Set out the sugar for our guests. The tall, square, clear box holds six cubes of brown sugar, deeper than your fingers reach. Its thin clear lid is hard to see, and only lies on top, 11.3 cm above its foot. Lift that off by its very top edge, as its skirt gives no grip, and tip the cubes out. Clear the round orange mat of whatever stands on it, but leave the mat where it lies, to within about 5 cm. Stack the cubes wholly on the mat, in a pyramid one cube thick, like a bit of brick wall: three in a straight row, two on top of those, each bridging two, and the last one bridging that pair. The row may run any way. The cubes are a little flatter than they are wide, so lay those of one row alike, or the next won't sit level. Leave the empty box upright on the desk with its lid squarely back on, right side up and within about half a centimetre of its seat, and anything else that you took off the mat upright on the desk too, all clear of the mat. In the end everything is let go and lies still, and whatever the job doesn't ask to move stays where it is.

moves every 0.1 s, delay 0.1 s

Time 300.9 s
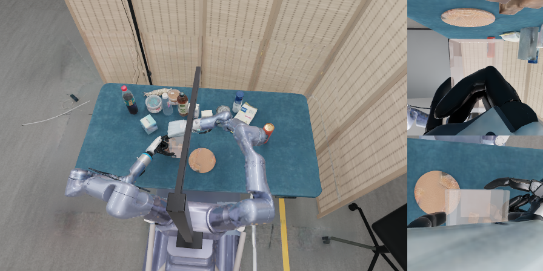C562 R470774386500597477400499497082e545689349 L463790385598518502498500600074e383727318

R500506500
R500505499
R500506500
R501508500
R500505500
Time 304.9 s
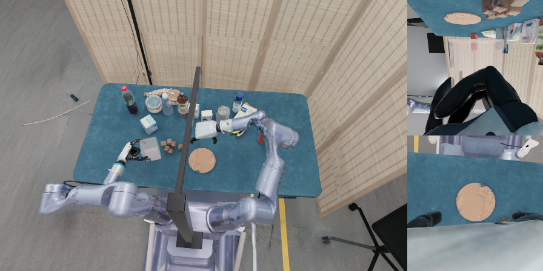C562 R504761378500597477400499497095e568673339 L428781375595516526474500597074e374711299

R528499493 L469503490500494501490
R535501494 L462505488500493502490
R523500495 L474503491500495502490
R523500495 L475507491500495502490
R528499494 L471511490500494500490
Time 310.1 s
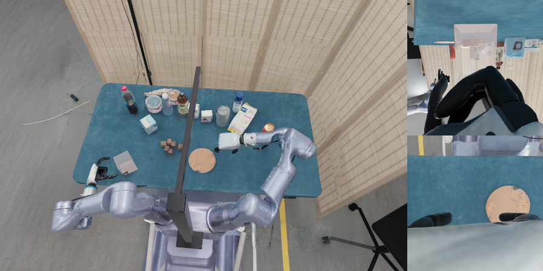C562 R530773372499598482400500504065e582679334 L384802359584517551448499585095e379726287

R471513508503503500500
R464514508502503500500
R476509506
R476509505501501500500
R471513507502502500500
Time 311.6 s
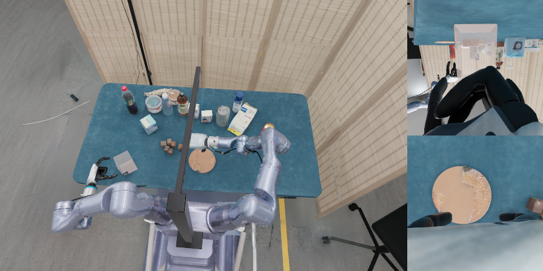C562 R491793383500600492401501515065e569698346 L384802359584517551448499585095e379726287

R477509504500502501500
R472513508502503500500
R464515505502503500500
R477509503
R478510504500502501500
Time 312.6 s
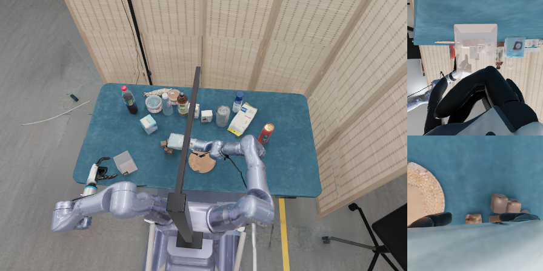C562 R467805391500600497403501523065e552718348 L384802359584517551448499585095e379726287

R476510500500502501500
R482507503
R485506501
R489503503502500500500
R491504501
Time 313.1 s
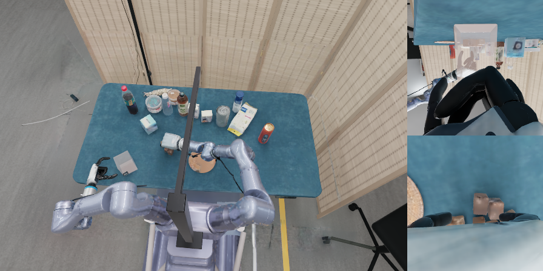C562 R459809393500600499403500525065e544724347 L384802359584517551448499585095e379726287

R491503500
R492502501501501500500
R492502500
R492503499e489500498
R493502502
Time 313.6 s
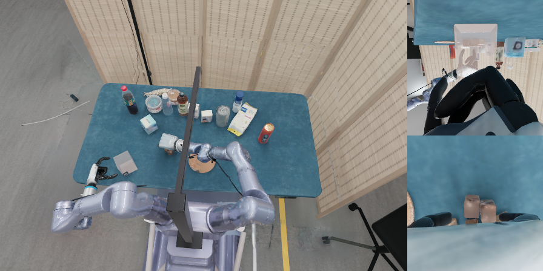C562 R455811393500600499404500527065e540726346 L384802359584517551448499585096e379726287

R494501500
R497500500
hold
hold
R498500499
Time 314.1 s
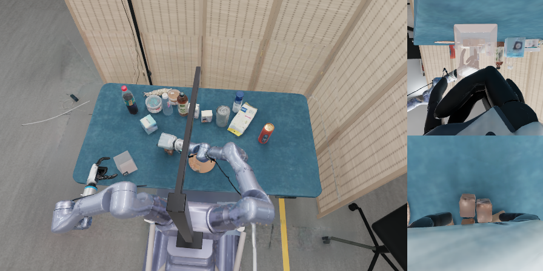C562 R454812394500600499404500527065e537726345 L384802359584517551448499585096e379726287

R498499499
R499500499
hold
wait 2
R500503500
R500507500
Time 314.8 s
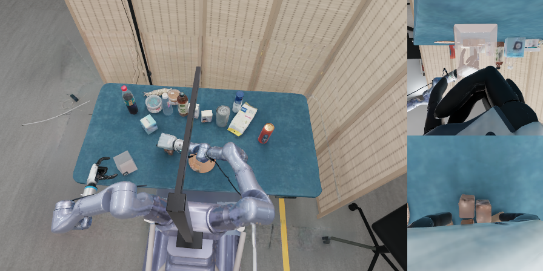C562 R453812394500600499404500527065e536726345 L384802359584517551448499585096e379726287

R500516499
R500522499501500499500
R501519499
R500512499
R500505501501500500460
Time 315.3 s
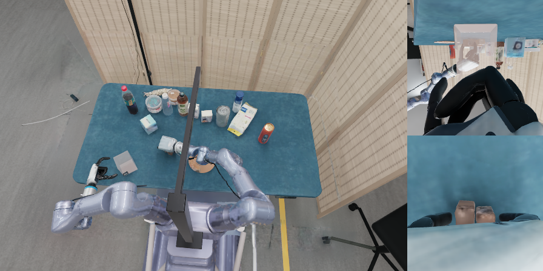C562 R454819394500600499404500528065e532731342 L384802359584517551448499585096e379726287

R500502499501500500460
R500500499500500500460
R500501500499500500460
R501500501500500500460
R500500498501498499490
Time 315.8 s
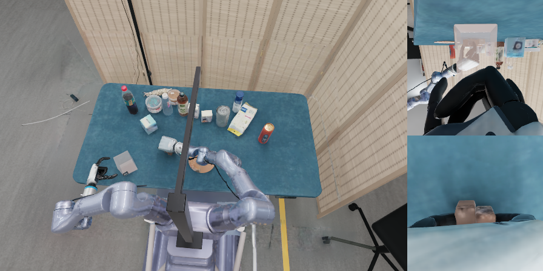C562 R453820394500600500404500528047e531732341 L384802359584517551448499585096e379726287

R500500494499498500490
R501499491500495500490
R500499486500493500490
R501500486500493500490
R501501486500493500490
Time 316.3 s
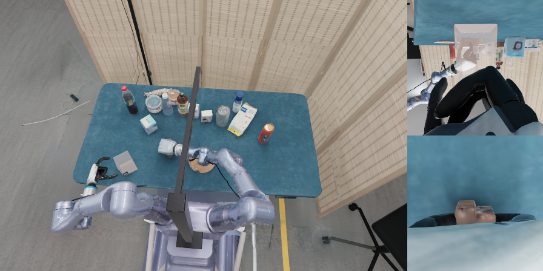C562 R453820389500600500402500520047e532731342 L384802359584517551448499585096e379726287

R501501491500495500490
R501501494500497500490
R501501498500498499524
R501501500500499499524
R501500501501500500520
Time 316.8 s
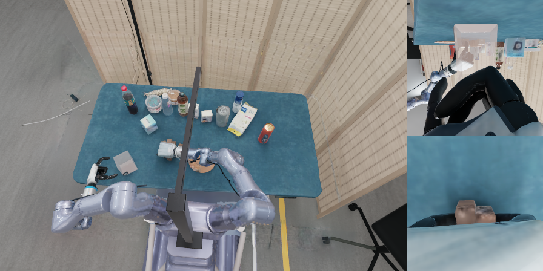C562 R453820385500600499401500514052e533730343 L384802359584517551448499585096e379726287

R501500500501500500506
hold
hold
hold
R500491500
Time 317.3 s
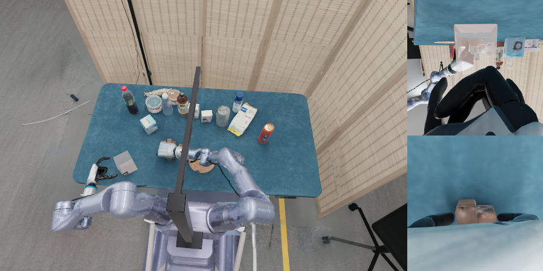C562 R453820385500600500401500514060e534729343 L384802359584517551448499585096e379726287

R501482500
R512477501 L504495502500501501500
R525478500 L507490505499502502500
R527481501e530479511 L506487507499502502500
R529487500e527483507 L511482511499503504500
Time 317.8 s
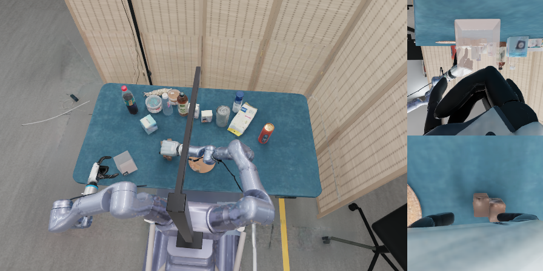C562 R459811385501600501401500513060e544722347 L386800360585519550450499586096e377723287

R534494499 L517477515498504506500
R539497499 L520473518498504505500
R524498500 L510483512499502503500
R524498499 L513486513499502503500
R529496498 L520486516498503506500
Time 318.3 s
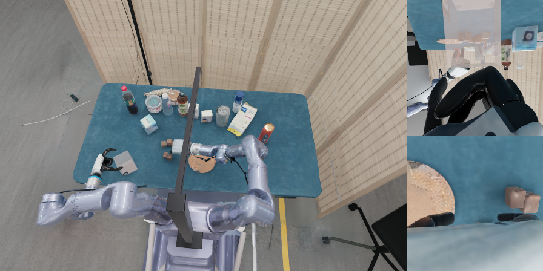C562 R473808384500600500401500514060e556716348 L394790366586527544455497589096e374711291

R538497500 L526480522498505505500
R524498499 L515487514498503503500
R524498499 L517491515499503503460
R530496498 L523493519498503505460
R539497500 L530489524498504505465
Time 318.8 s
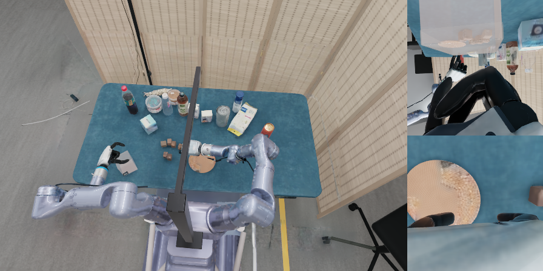C562 R488806383500600500401500514060e565712347 L405785373585537537462495592068e373704295

R525498498 L518493516498502503487
R524497498 L519497516498502502494
R529496497 L524499519498503505500
R538497500 L532496524499505504500
R525498499 L522498517499503502500
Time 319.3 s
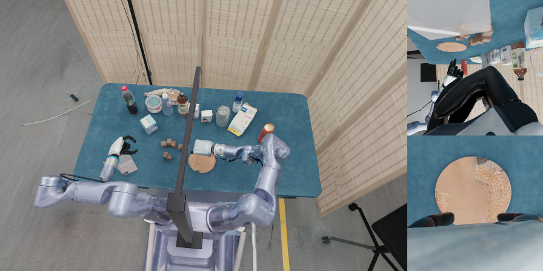C562 R503805382500600500401500514060e574707345 L417782382583547530468495595043e374703304

R524497499 L521501516498502502500
R530496498 L525505519498503504500
R538497499 L533504524498505504500
R525498499 L523503516498503502500
R524497499 L521507515499503503500
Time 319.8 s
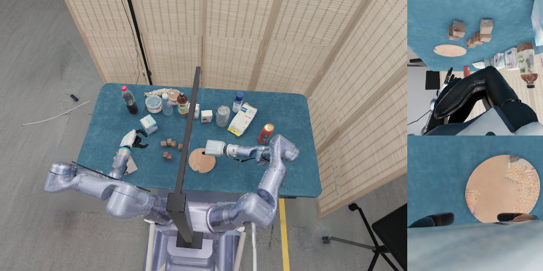C562 R518803381500600500401500514060e580704342 L429784391581554523475496597043e377706317

R530496498 L522515517498503505500
R538497499 L529517520497504505500
R525498499 L520511514498503503500
R524497499 L517514512499503503500
R530496498 L517523513498504505500
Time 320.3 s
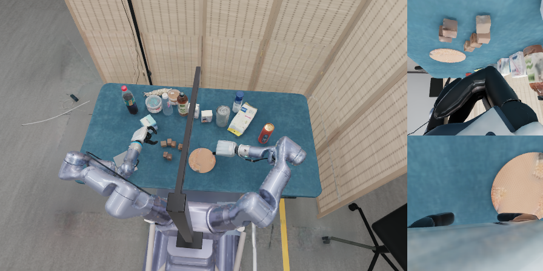C562 R531801380500600500401500514060e585702339 L440790398577561517481497598043e384712329

R538497499 L523528514497505506500
R525498499 L517519510498503504500
R522498499 L514519507498503502500
R523497498 L511523507498503503500
R525498498 L512523506498503504500
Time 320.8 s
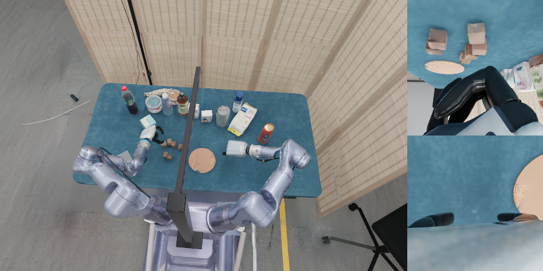C562 R545800379500600500401500514060e589703336 L447801404573568511487498599043e391718337

R519498498 L512518505498503503500
R515498499 L509514504498502502500
R511499499 L506510503
R509500499 L505509502499501501500
R508500499 L504508502
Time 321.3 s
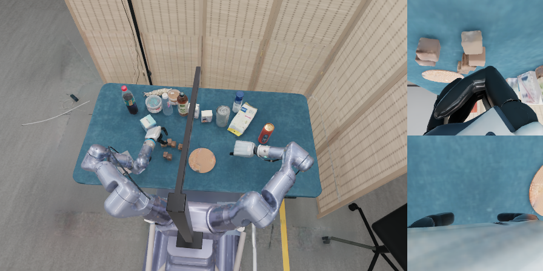C562 R553799379500600500401500514060e591704334 L451808406570571507491500600043e397722341

R507500499 L504508501500501501500
R506500499 L504507501
R506500498 L504507501499501501500
R506500498 L504506501
R506500499 L504506501499501501500
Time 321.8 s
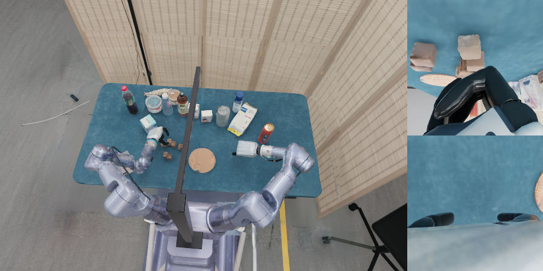C562 R557798379500600500401500514060e592705333 L452811407568573506492500600043e399724342

R503501499 L503504500
R501501498 L502502500
R500501499
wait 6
L500505500
L500510500
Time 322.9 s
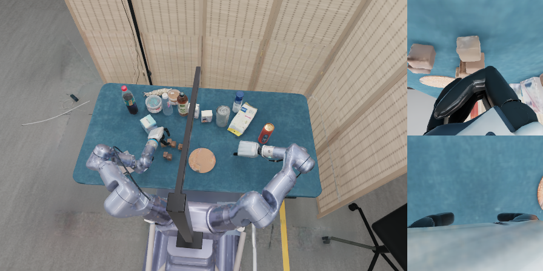C562 R558798378500600500401500514060e592705332 L453813407568573505493500600043e400725343

L501516499
L501521499
L501518498
L501513498
L500506500500499500460
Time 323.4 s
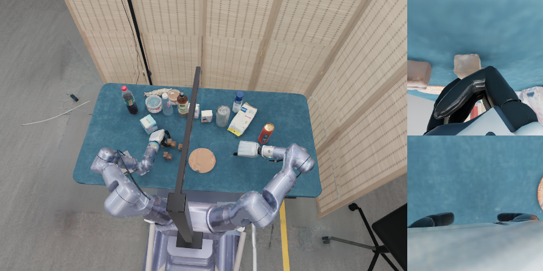C562 R558798378500600500401500514060e592705332 L453820407568573505493501600043e402731341

L500502499500499500460
L500500499500500500474
L500500499500500500474
L500500500500500500474
L500495500
L500490500
